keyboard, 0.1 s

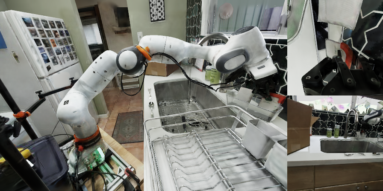R 539 328 520, 52 85 -2, 79 -48 38, 30. Camera 682, -6 44 90, 99 13 0

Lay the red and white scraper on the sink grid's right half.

> a4 r12 w7 k1 q1 l3 x9
